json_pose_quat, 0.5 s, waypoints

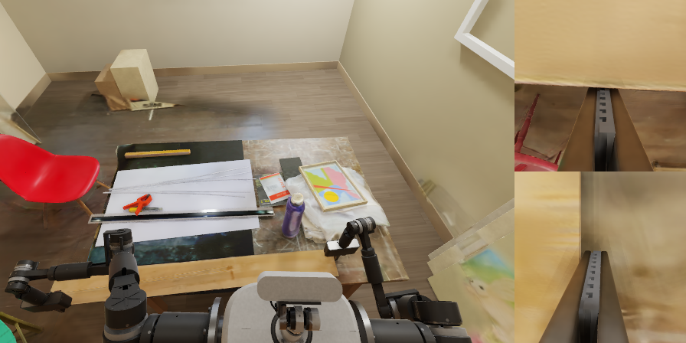R 411 -306 13, -2 0 -100, 15 -99 0, 0. L 150 913 3, 0 -1 -100, 16 -99 1, 0. Camera -104 77 1237, 65 1 -76, 3 -100 1
{"right": {"position": [0.411, -0.306, 0.013], "rotation": [0.001, 0.997, 0.073, -0.008], "gripper": 0.000}, "left": {"position": [0.150, 0.913, 0.003], "rotation": [0.004, 0.997, 0.078, -0.002], "gripper": 0.000}}

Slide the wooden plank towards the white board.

{"right": {"position": [0.393, -0.186, 0.015], "rotation": [0.000, 0.998, 0.062, -0.008]}, "left": {"position": [0.180, 0.952, 0.007], "rotation": [0.001, 0.998, 0.062, -0.004]}}
